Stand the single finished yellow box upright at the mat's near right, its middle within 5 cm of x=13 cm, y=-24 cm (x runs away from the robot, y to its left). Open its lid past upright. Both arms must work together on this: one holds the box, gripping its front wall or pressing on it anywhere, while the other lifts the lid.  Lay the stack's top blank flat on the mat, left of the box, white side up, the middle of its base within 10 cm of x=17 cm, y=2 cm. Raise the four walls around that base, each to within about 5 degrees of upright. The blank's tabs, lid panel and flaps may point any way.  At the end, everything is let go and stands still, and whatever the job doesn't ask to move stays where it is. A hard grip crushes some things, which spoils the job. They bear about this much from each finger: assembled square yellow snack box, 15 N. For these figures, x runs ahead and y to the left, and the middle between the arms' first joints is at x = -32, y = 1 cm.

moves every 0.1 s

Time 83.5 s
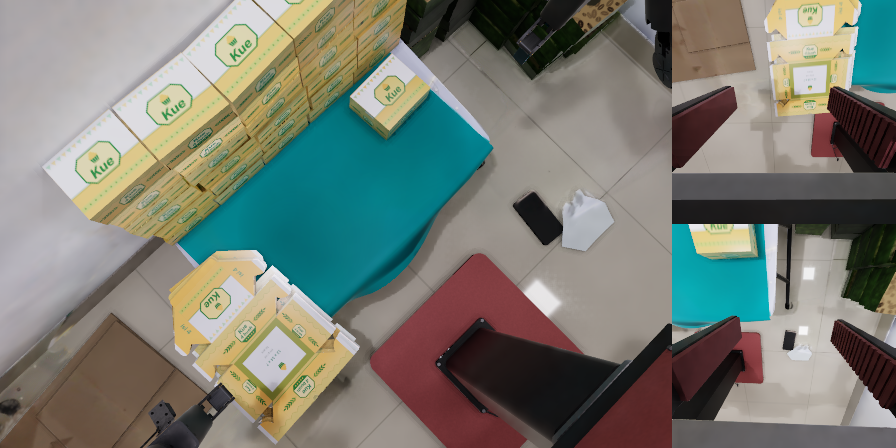C583 R592727357498600499572502569087e640696336 L445725195498600502573500569088e460698148

R496502501500502501500e499501499
R488507506500507502500e496503495 L501501498
R476515511500514505500e492506489 L501501497
R465523515500520507500e489509483 L500501498
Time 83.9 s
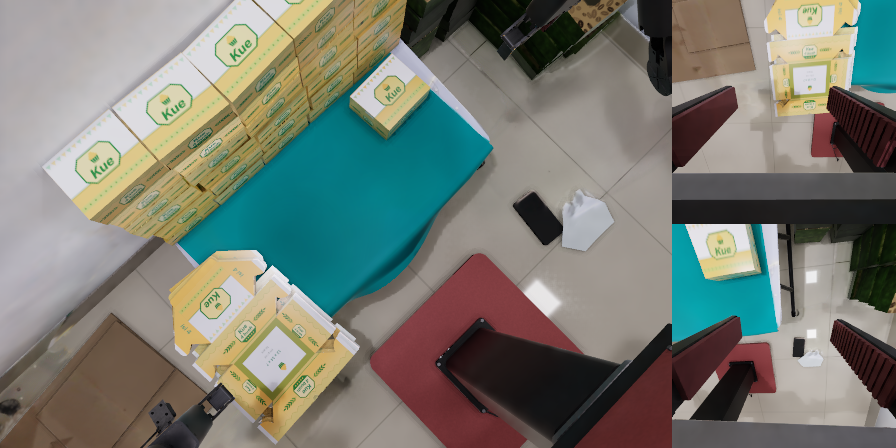C583 R585731361492600500582506557087e638698332 L445725195498600502573500569087e460698148

R459529519500525507500e486510479 L500501498
R456536522499529507500e483510475 L500501498
R456542522499530507500e482510471
R458546520500531507500e481510468
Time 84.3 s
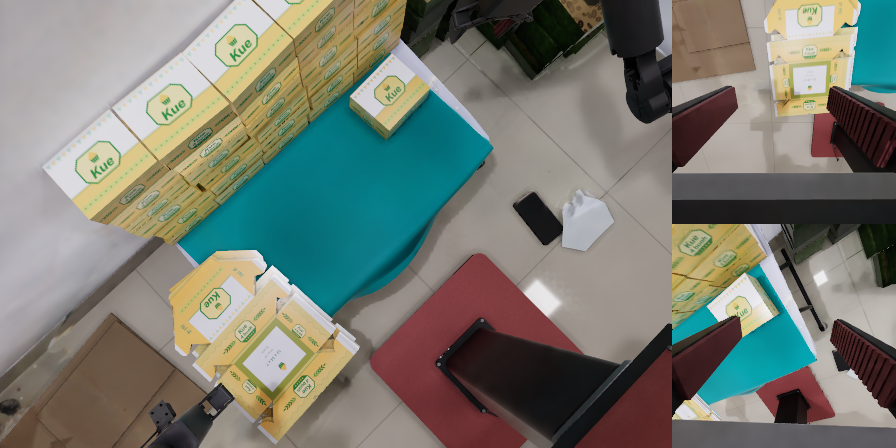C583 R566747371482598506598517514087e631702322 L445725195498600502573500569087e460698148

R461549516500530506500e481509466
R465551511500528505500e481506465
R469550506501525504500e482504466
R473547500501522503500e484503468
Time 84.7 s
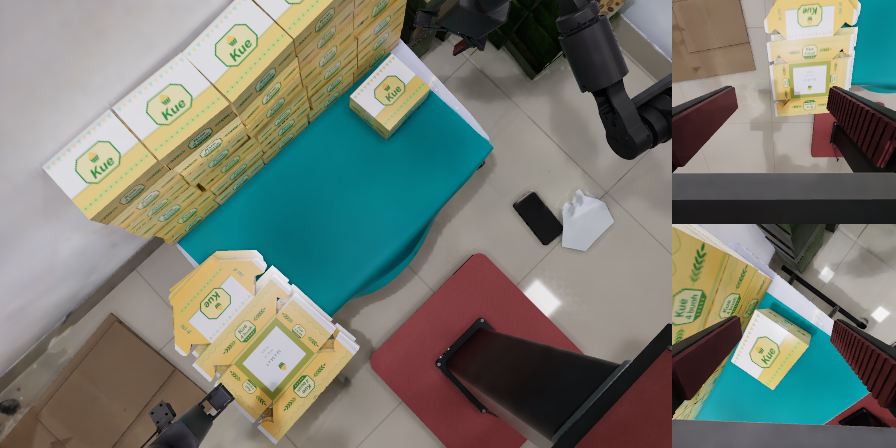C583 R552767376479596516593525473087e624704308 L445725195498600502573500569087e460698148

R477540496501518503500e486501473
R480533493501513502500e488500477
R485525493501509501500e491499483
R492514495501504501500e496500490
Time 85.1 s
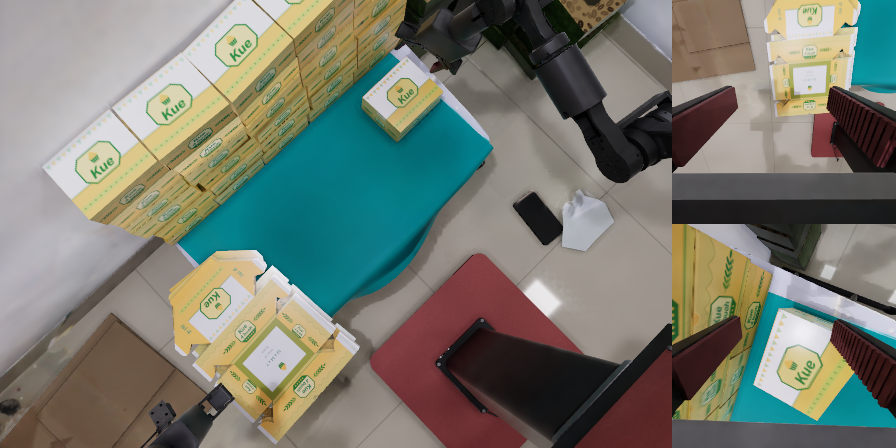C583 R544778374479595522585529456087e619704299 L445725195498600502573500569087e460698148

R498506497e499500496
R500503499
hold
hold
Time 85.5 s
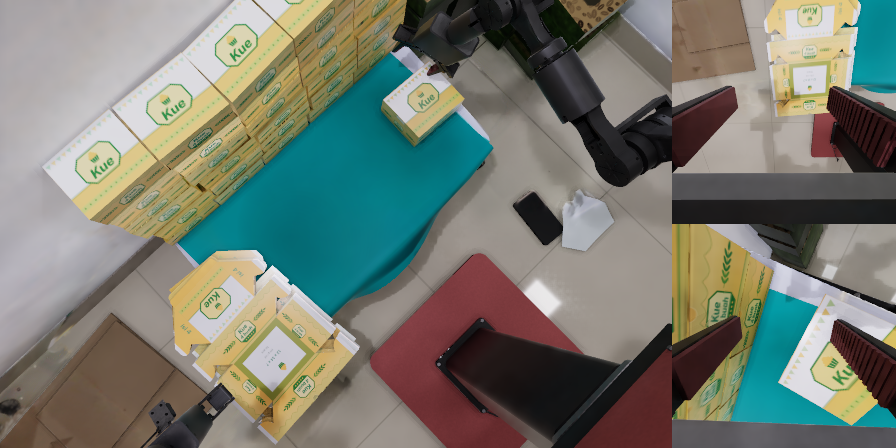C583 R543779374479595522585529456087e619705298 L445725195498600502573500569087e460698148

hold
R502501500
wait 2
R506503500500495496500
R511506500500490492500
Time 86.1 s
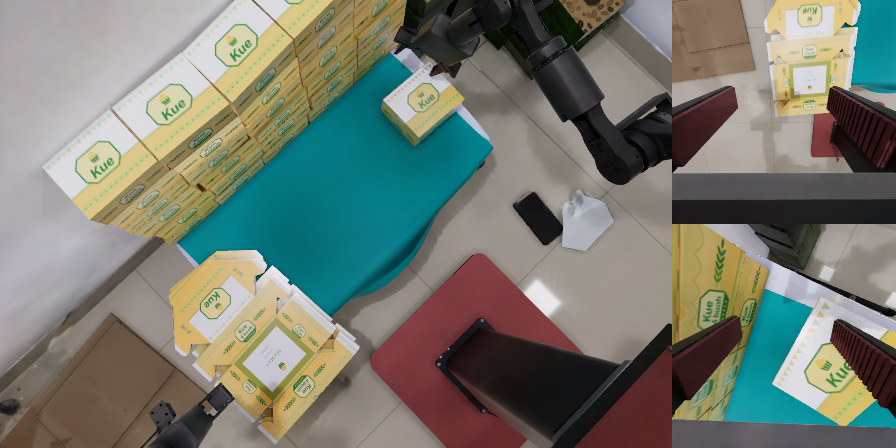C583 R545780373482596521588526461087e619704299 L445725195498600502573500569087e460698148

R509505500500492493500
R509505500500491493500
R511507499500488491500e503497517
R509505500500492493500e503497514
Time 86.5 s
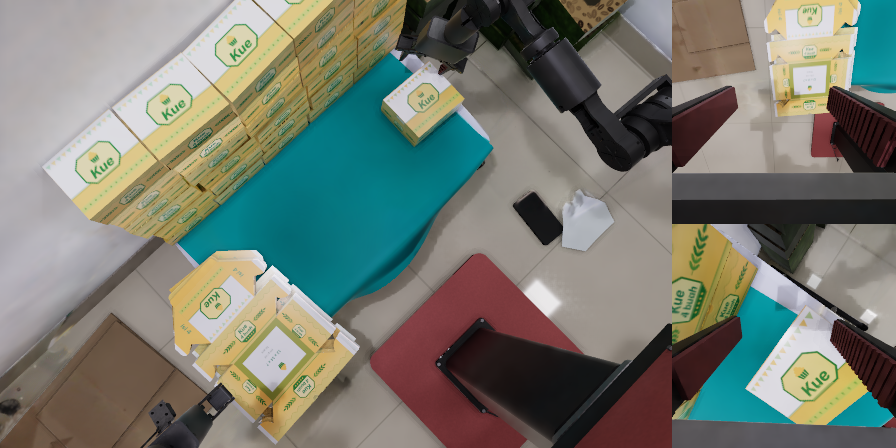C583 R549783373490598519595515474087e619703305 L445725195498600502573500569087e460698148

R509505501500491493500
R511506499500488492500
R509505499500492494500
R507506500500493494500
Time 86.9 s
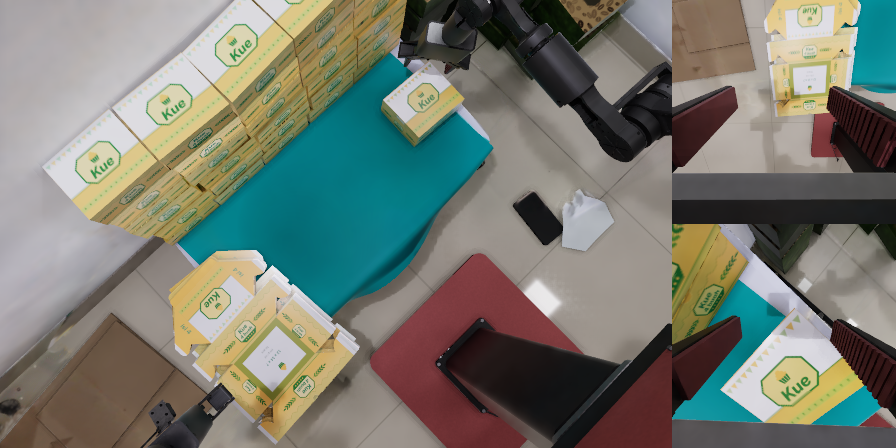C583 R553785373496598518599506487087e619702308 L445725195498600502573500569087e460698148

R508509500500491493500
R506511500500494495500
R503512500
R501511495
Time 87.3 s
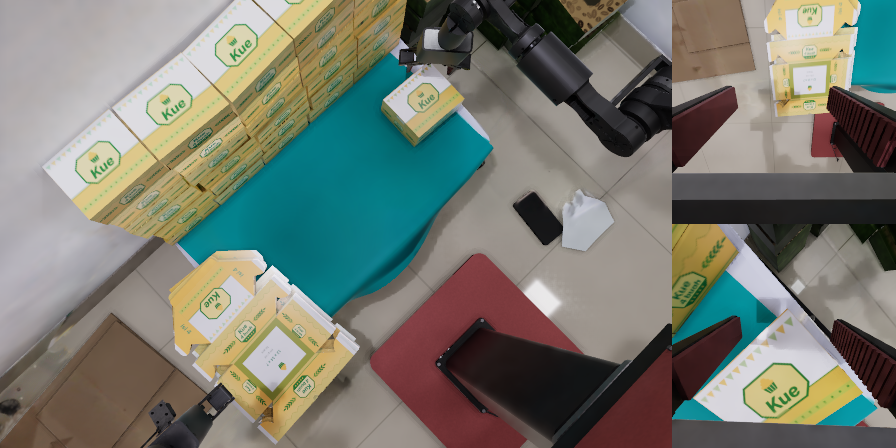C583 R555790373501598518600500494087e619701309 L445725195498600502573500569087e460698148

R500511491
R500510490
R502505489500502500500
R504502488500503500500
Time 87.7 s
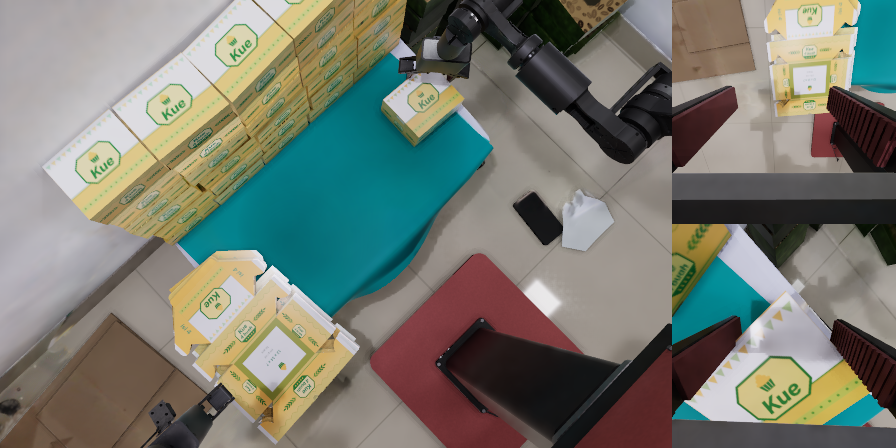C583 R555793369501598518600500492087e619702307 L445725195498600502573500569087e460698148

R504501487500503500500
R504501487500503500500
R504500486500503500500
R504500486499504500500
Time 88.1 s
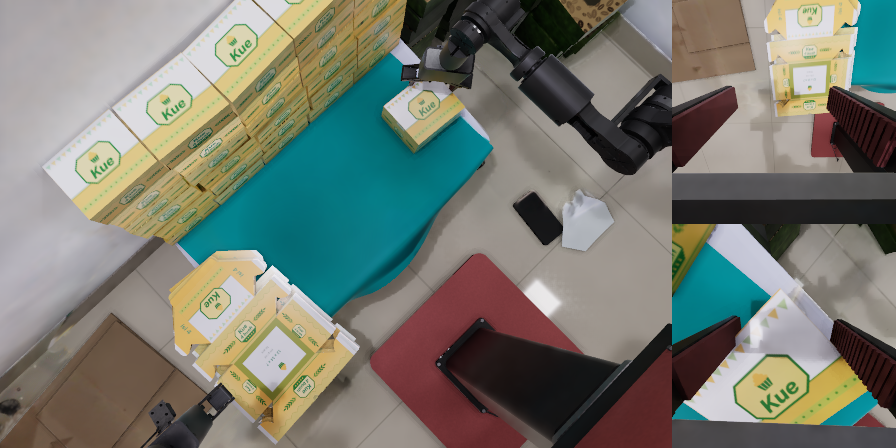C583 R557793364502598518599501487087e621704303 L445725195498600502573500569087e460698148

R504501486498503500500
R504502486497503501500
R504502486497503501500
R504502486496503500500
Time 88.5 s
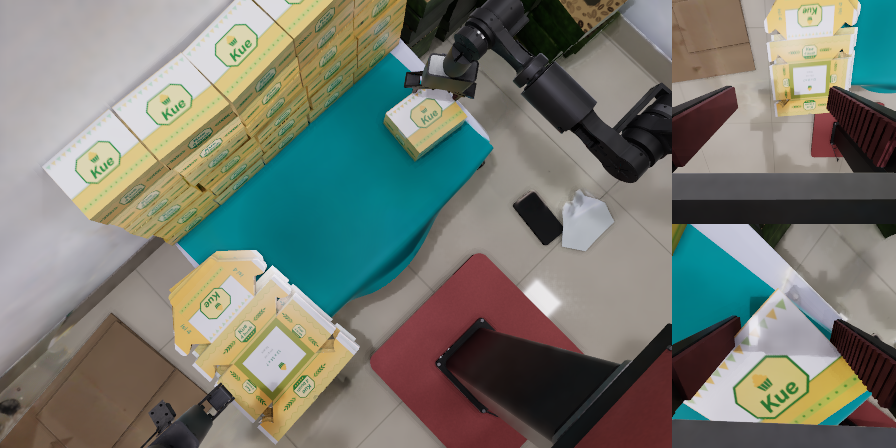C583 R558793358502599515599500483087e622706300 L445725195498600502573500569087e460698148

R504502485495503501500e506502503
R503502486495504501500e508503503
R505502487496503500500
R504502487496503501500
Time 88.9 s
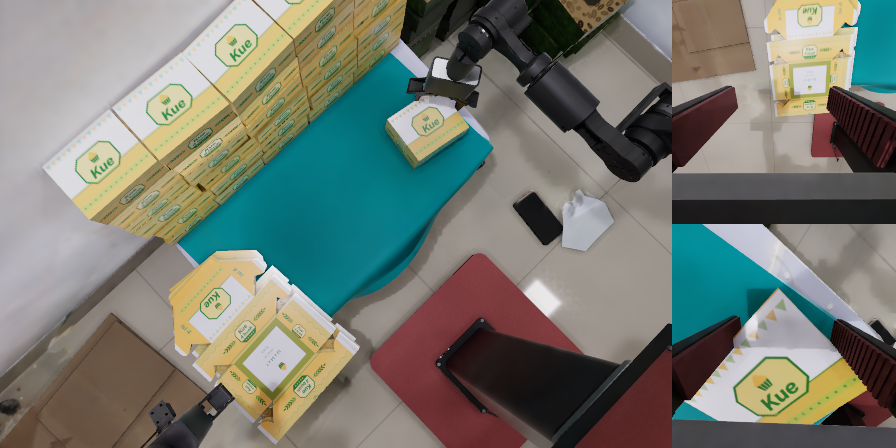C583 R560794353502600508598500478087e624706300 L445725195498600502573500569087e460698148

R503502491498502501500
R502501492498502501500
R502501490497503501500e505502503
R502501491497502500500e506502504
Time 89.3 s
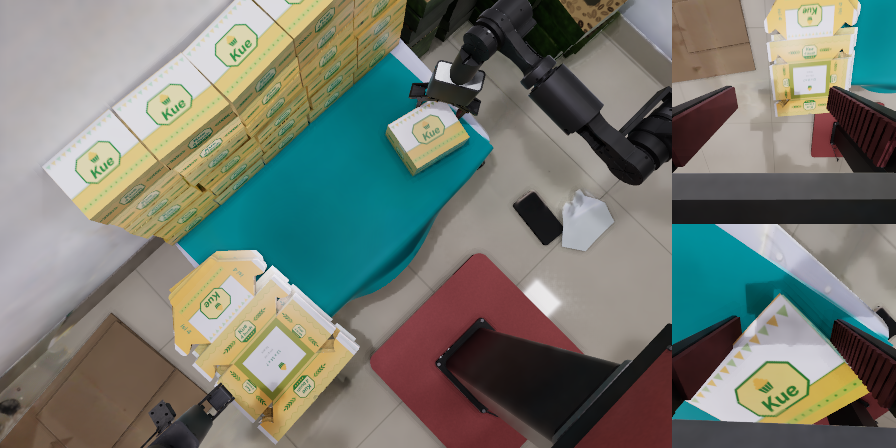C583 R561794349500600504597501474087e625708299 L445725195498600502573500569087e460698148

R503501492498501500500
R502501492498502501500
R503502492498502501500
R502501494
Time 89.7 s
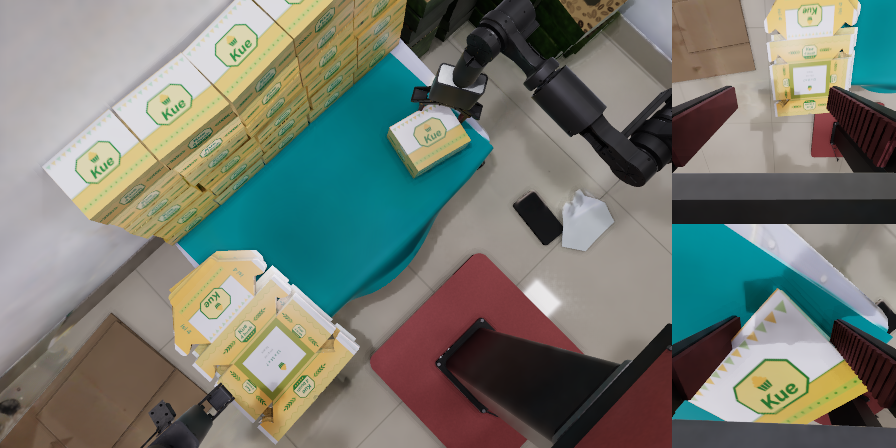C583 R562795346500600502596501472087e627708299 L445725195498600502573500569087e460698148

R502500494499502500500
R502500494e506502503
R502500494500502500500e507502504
R502500495
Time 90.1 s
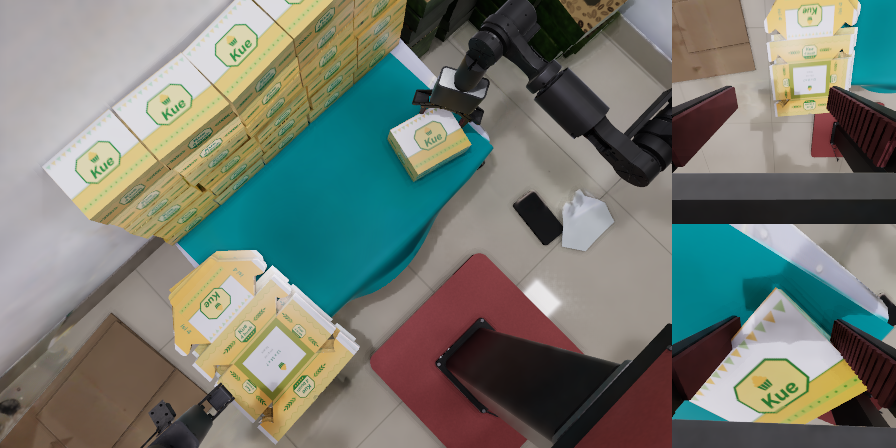C583 R562795344500600501595501469087e629709299 L445725195498600502573500569087e460698148

R502500495
R501500497
R501501497500501500500
R501500496
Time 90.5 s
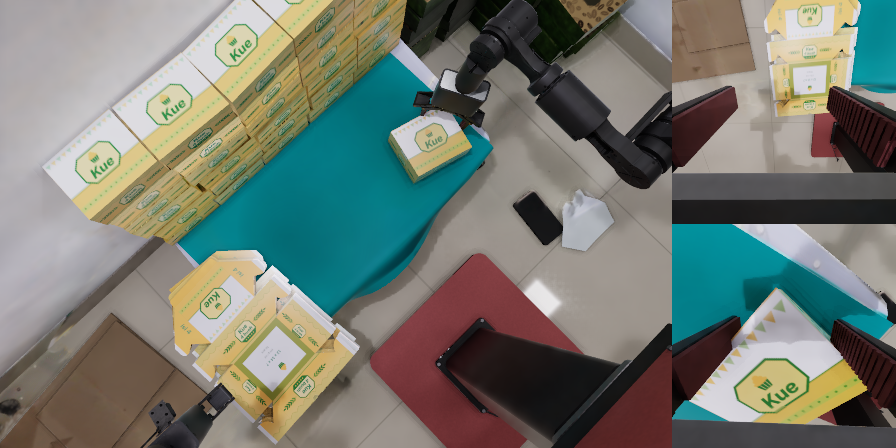C583 R562795342499600501595501469087e630710298 L445725195498600502573500569087e460698148

R501500496499501500500e504501505
R501500497e505500506
R501500499500501500500
R501500497
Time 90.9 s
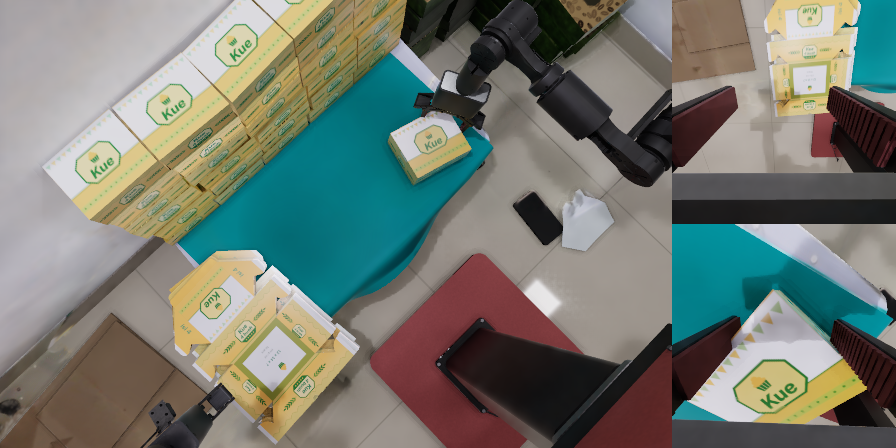C583 R563795341499600500594501467087e631710299 L445725195498600502573500569087e460698148

R501500497
R501500497
R501500497500501499500
R501500497e504501504
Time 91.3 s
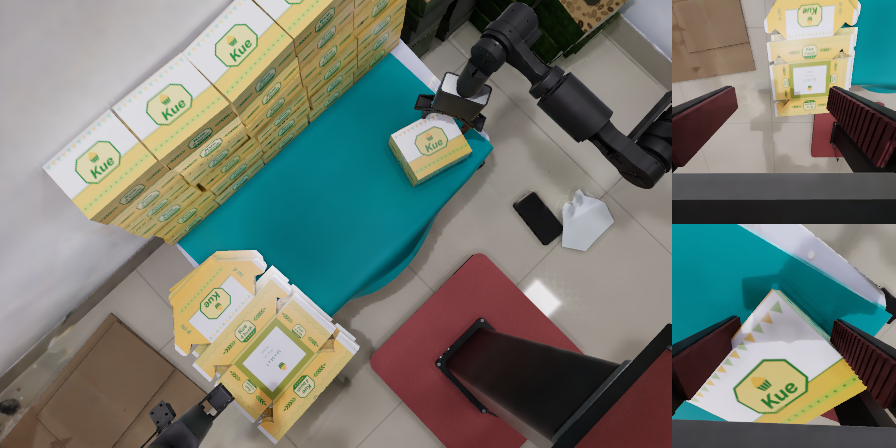C583 R563795340500600501594500466087e631710299 L445725195498600502573500569087e460698148

R502500498e507501506
R503500501
R503500501
R502500501
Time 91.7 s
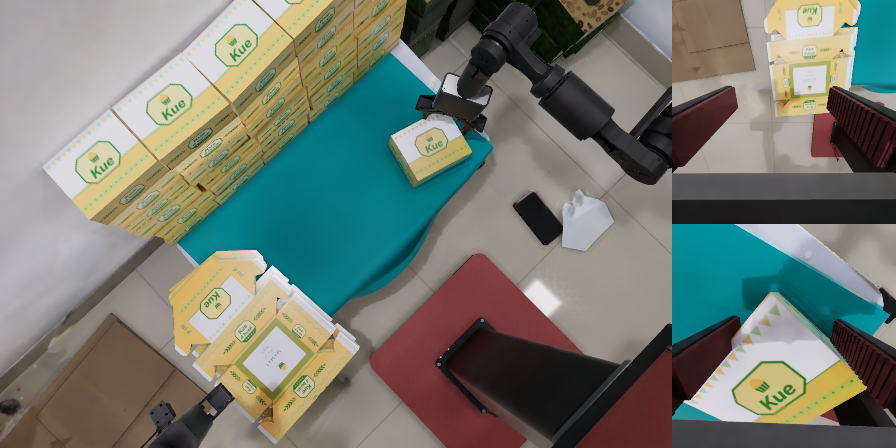C583 R564795340500600501594500466087e632710300 L445725195498600502573500569087e460698148

hold
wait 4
L501501503e501500501
L502504512501501500500e502500503
L504509524502501501500e503501506
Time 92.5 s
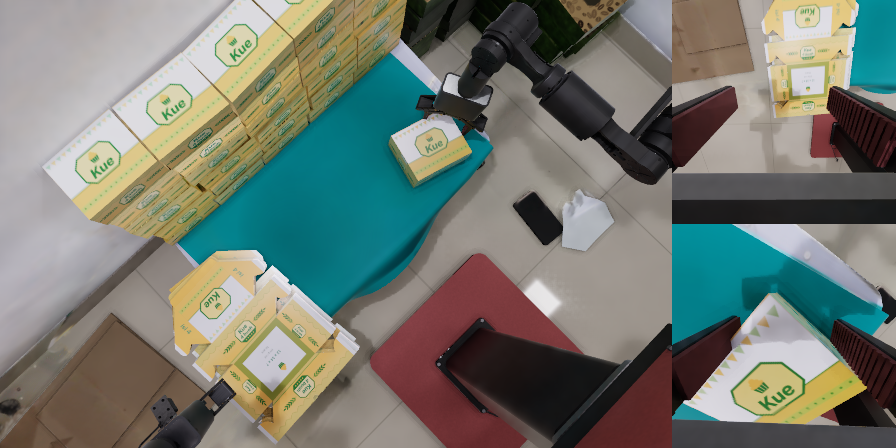C583 R564795340500600501594500466087e633710300 L446727198498600502573500568087e460698148

L507514535502502502500e504501509
L510518545503503503500e506501513
L513522554503504504500e508501516
L516525561504505505500e509501518
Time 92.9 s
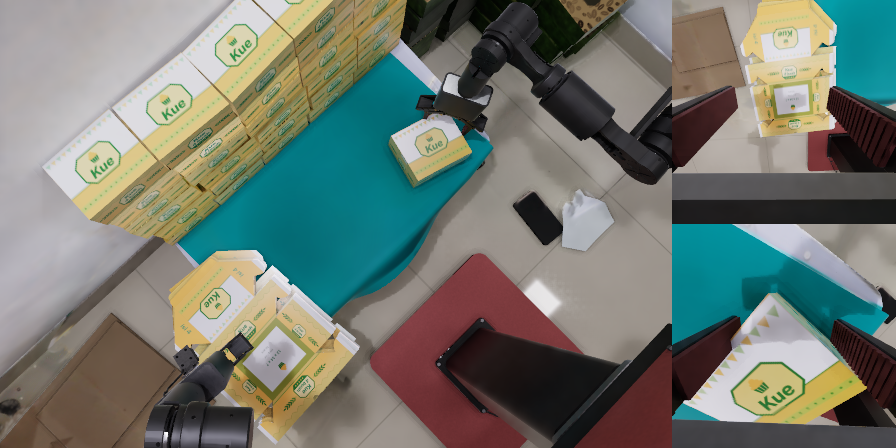C583 R564795340500600501594500466087e633710300 L450735218493599507576501565087e463698154

L520529568505507506500e511501520
L524531573506508507500e513501521
L528532576507510509500e514501522
L533532577509512510500e516501523
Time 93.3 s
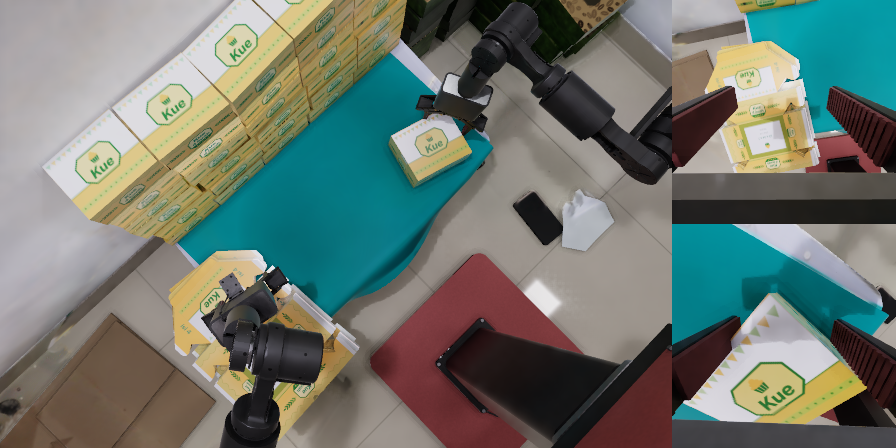C583 R564795340500600501594500466087e633710300 L460747249483597519584504555087e468699163

L538531579510514511500e518501523
L545530578510516512500e519499525
L553527577511519512500e521499525
L559523574512521512500e522499523
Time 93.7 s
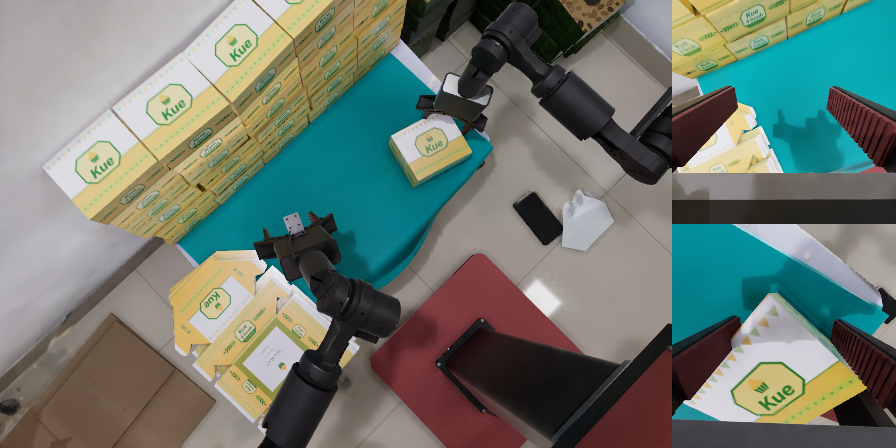C583 R564795340500600501594500466087e633710300 L479759282475588539593512534087e476698172

L566521568512523512500e522498522
L573518562512525512500e523498521
L578516554512526512500e523498519
L582515544511527511500e523497518
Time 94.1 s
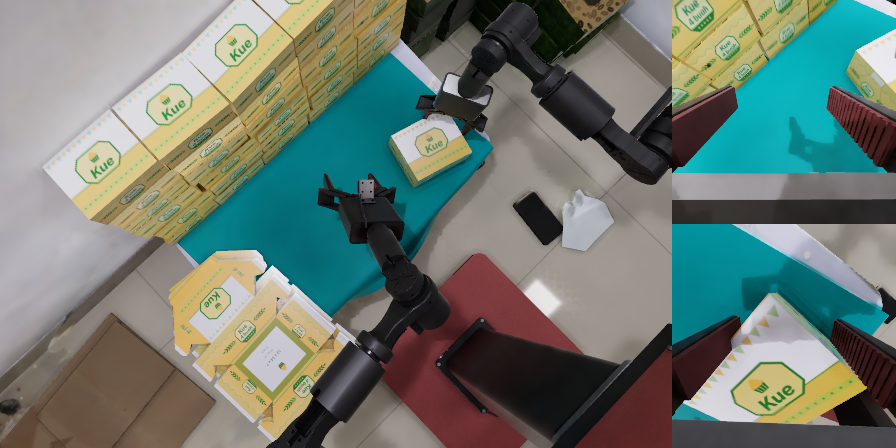C583 R564795340500600501594500466087e633710300 L510766307479575563597525502087e485697181

L581514533510527510500e521497515
L579514525509526509500e521497514
L575514516507524508500e520497513
L568513508505522507500e518497511
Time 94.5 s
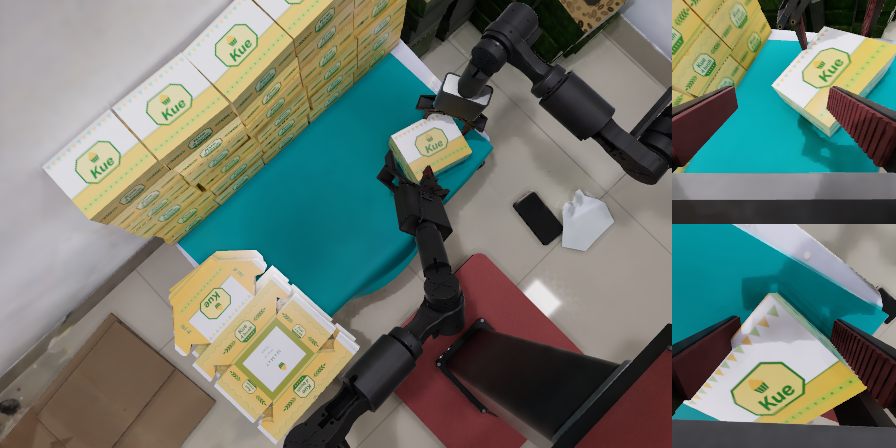C583 R564795340500600501594500466087e633710300 L542772317496565576588538472087e493696186

L557511503504519506500e515498508
L546510500503515505500e512498506
L533508499502511504500e509498505
L519505499502507502500e505499503
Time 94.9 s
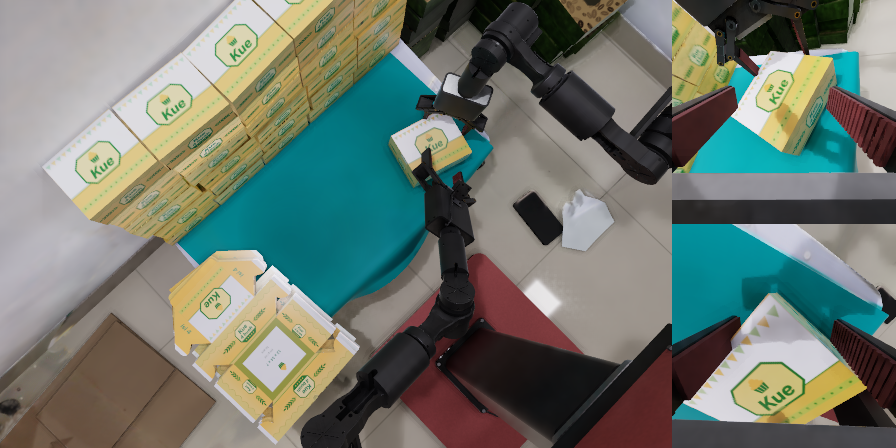C583 R564795340500600501594500466087e633710300 L559776317507562578579544457087e498696189

L507502499e501500500
hold
hold
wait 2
L497503504499498500500
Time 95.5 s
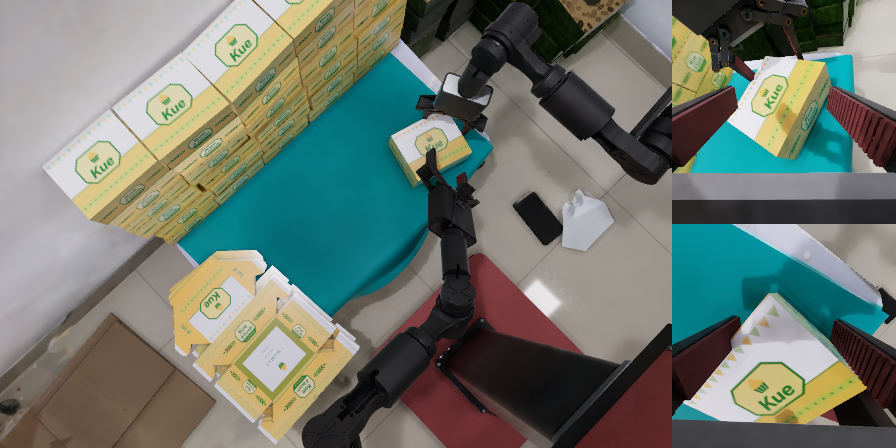C583 R564795340500600501594500466087e633710300 L560776317508562578578545456087e499696189

L493507507499497500500
L492509508500497500500
L493510508500497500500
L495508507e507494509
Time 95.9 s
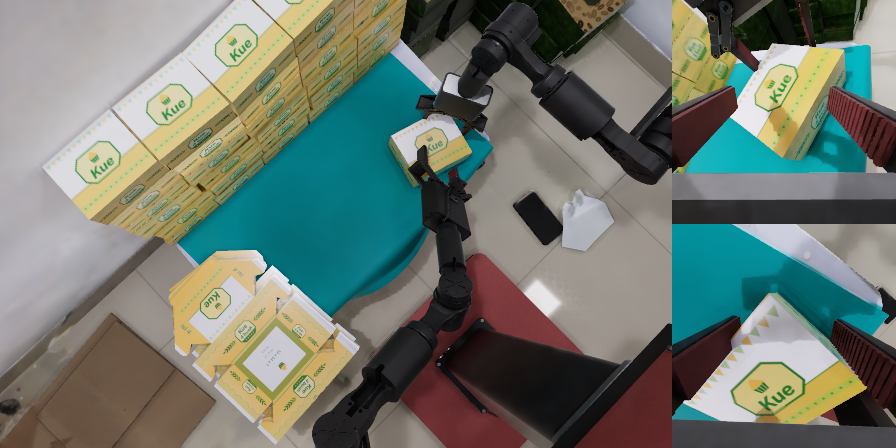C583 R564795340500600501594500466087e633710300 L557780320505562578580544460087e502695190

L496507507e504492510
L494506509
L494504508
L496501507
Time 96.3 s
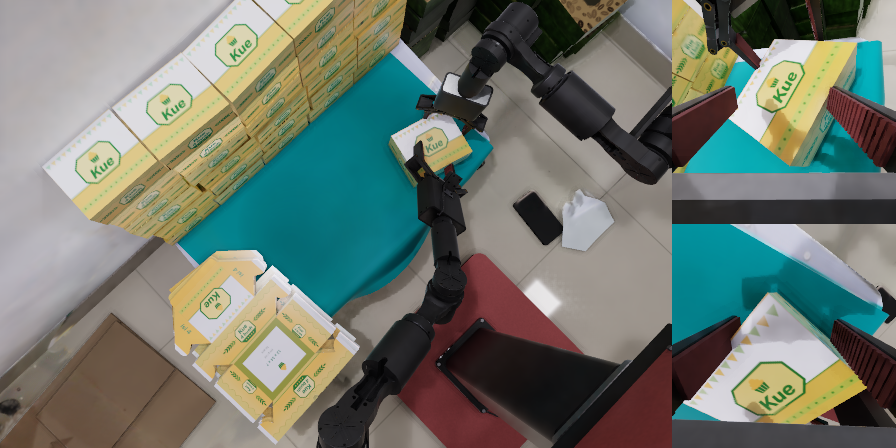C583 R564795341500600501594500465087e633710300 L555782323505562578580545459087e503693193

L496500508
L495500508e503491510
L497499505e501492508
L497498503
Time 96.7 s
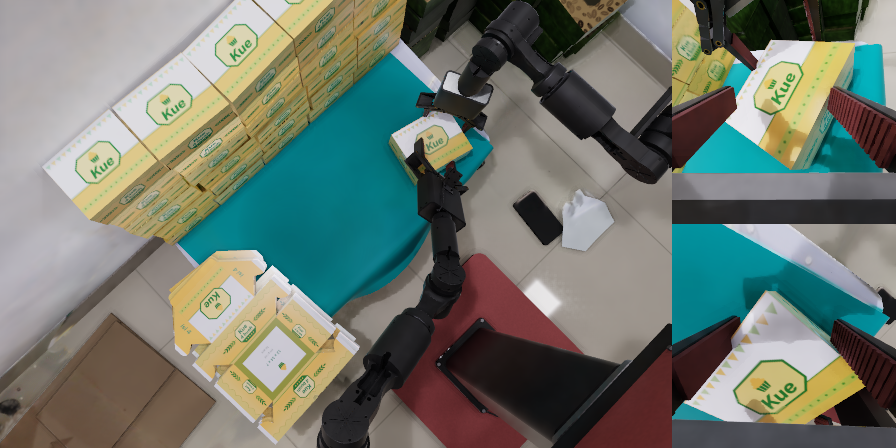C583 R564794342500600501594501465087e633710300 L556783325506563578580543459088e504691195

L497498501
L497495501
L497494502
L497494502
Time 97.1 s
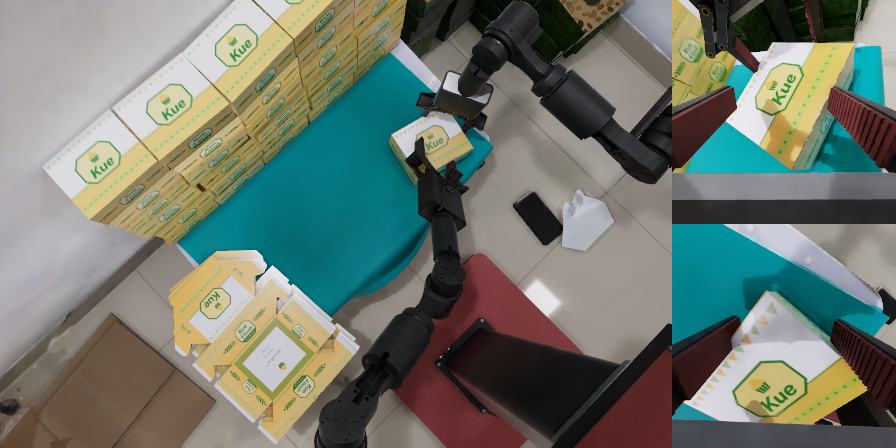C583 R564794341500600501594501465087e633710300 L556781325506563578580544458088e503690196

L497494502e496492508
L497493503e496490509
L496491503
L496491503
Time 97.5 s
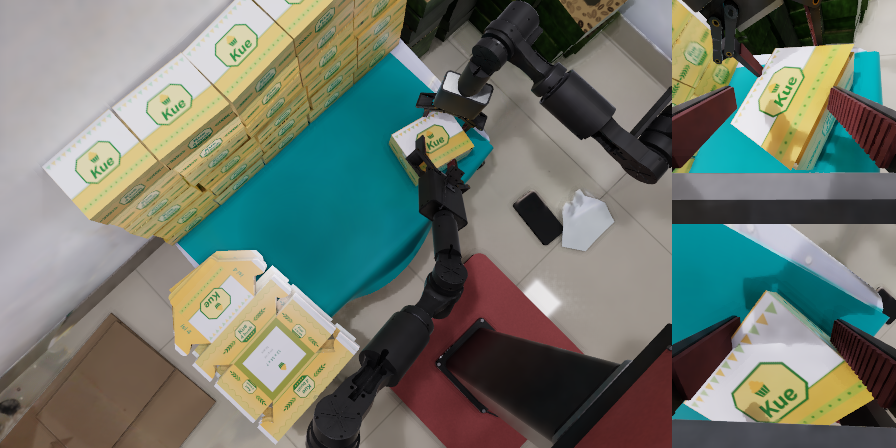C583 R564794341500600501594501465087e633710300 L556779325506563577580543458088e501688198

L495491503
L495490504
L495490504
L495489504e496490508
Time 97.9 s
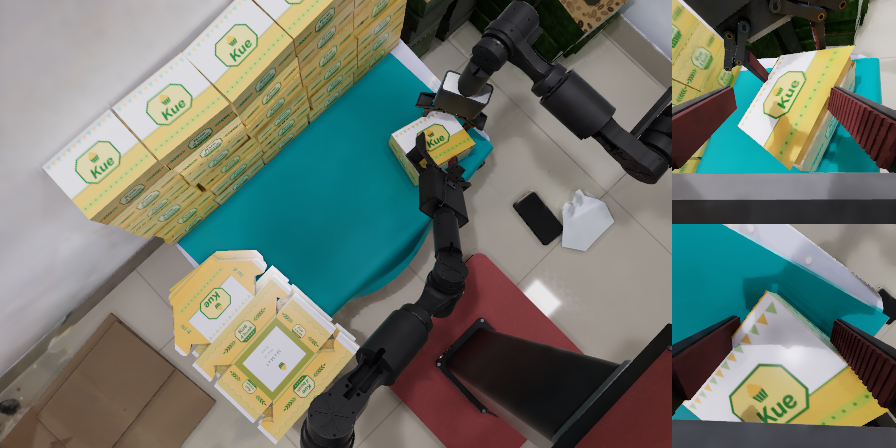C583 R564794342500600501594501465087e633710300 L555775326507563577580543458089e499686199

L495489504e496489509
L494490505
L494490505
L494490505
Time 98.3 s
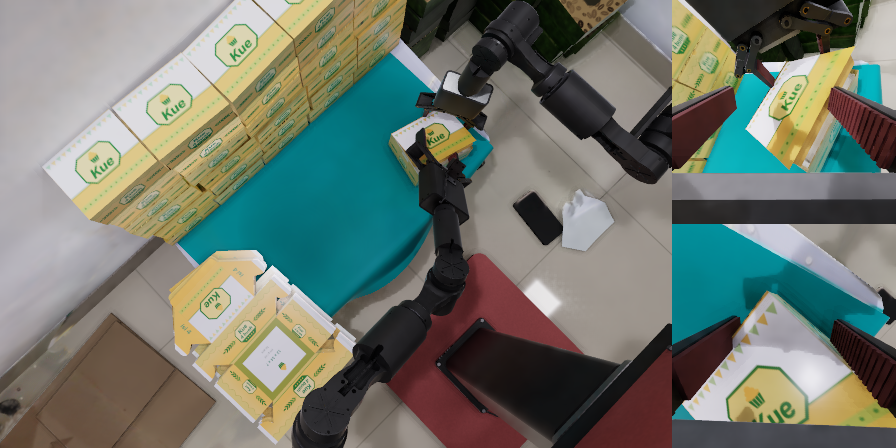C583 R564794342500600501594501465087e633710300 L555771327507563577580543458089e496683201

L494489506
L493488507
L493488507
L492489507e498488508
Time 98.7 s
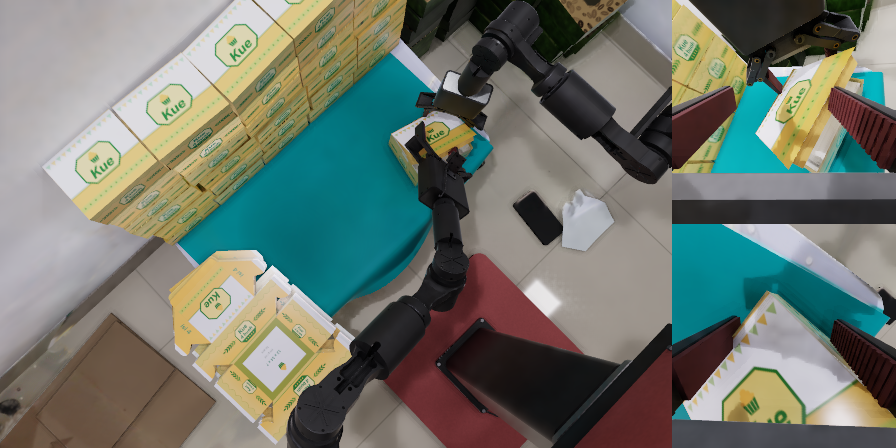C583 R564794342500600502594501465087e633710300 L554767329507563578580543458089e495680203

L494493504e499490507
L496496501
L498499499
L499500499
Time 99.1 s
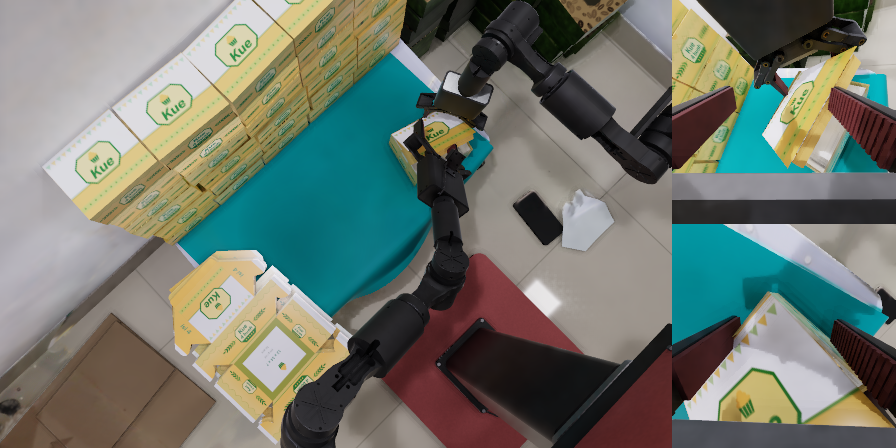C583 R564794341500600501594500465087e633710300 L553765329506563578580544459089e494678204

L499500498
L499500498
L499500498
L500500498
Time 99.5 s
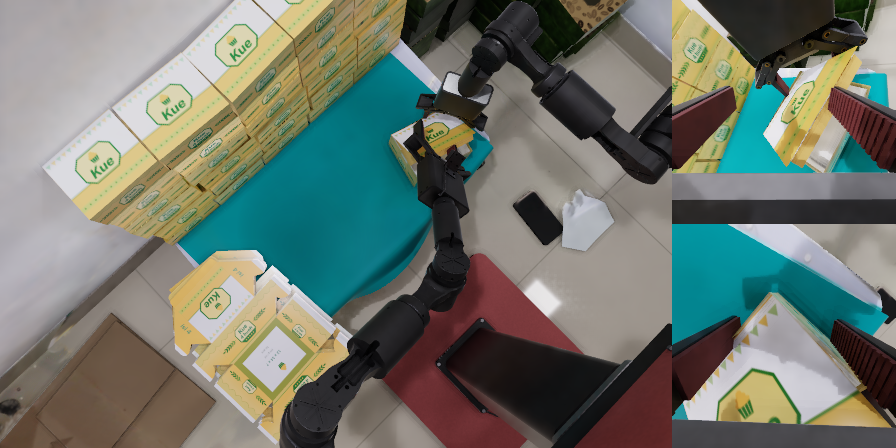C583 R564794341500600501594500466087e633710300 L552765329505562578580544459089e493678204

L500500498
L501499498e501495504
L501499498e501495504
L501499498
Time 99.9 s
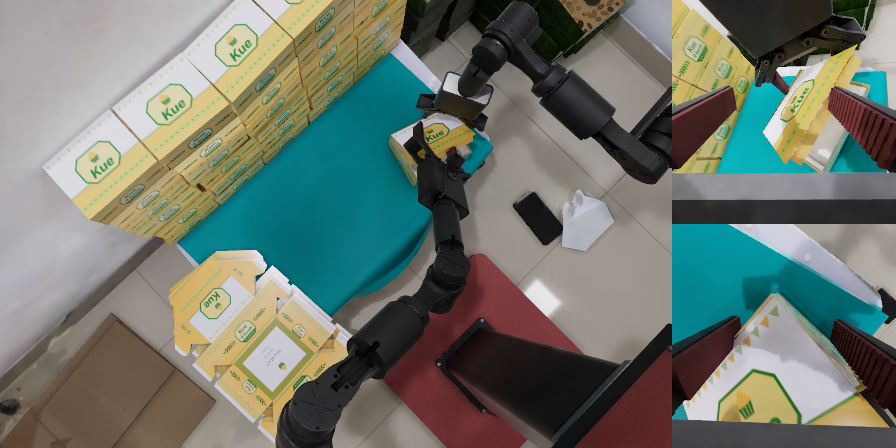C583 R564794341500600501594500466087e633710300 L552765328505562578579545459089e493677204

hold
hold
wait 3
R503496503
R505491506
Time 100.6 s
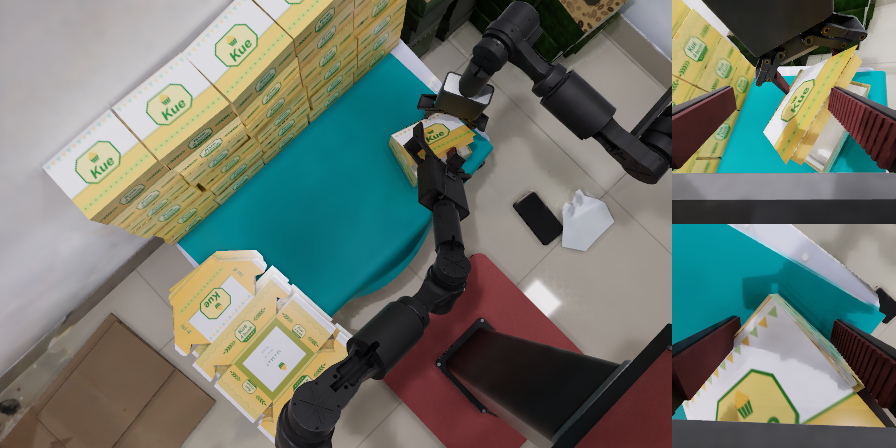C583 R565794341500600500594500466087e633710301 L552765328505562578580545459089e493677204

R505489508
R505489509
R506489509
R505490508
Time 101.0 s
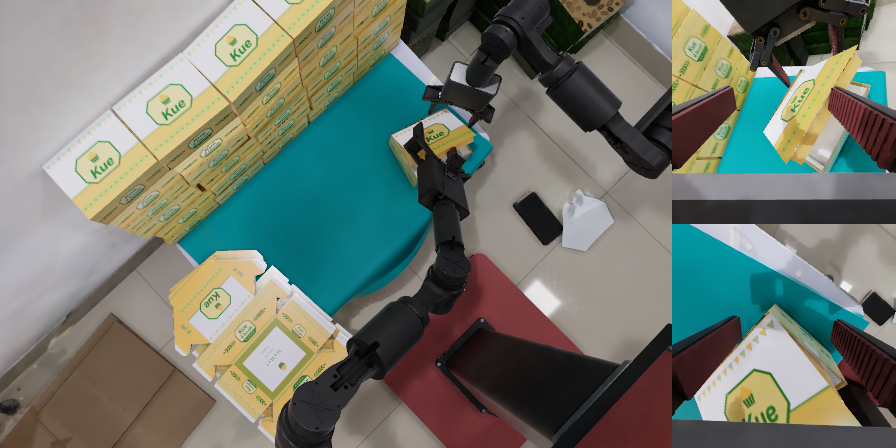C583 R567789344500600500594500466087e634710303 L552765328505562578580545459089e493677204

R507491508502499501491
R509491507503498501491
R510492507503497501493
R507494505502497501500
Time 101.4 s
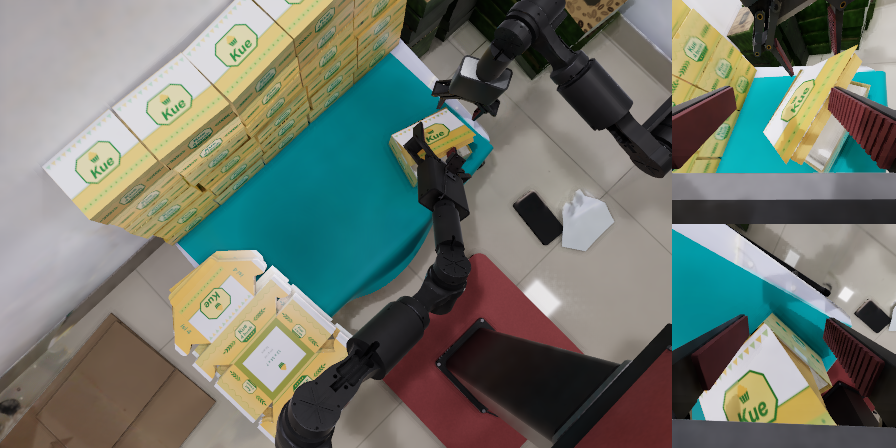C583 R570786347499600504595502469076e638712303 L552765328505562578580545459089e493677204

R509496504502497501493
R512496504503496501493
R512497504503497501494
R512496502504497501492
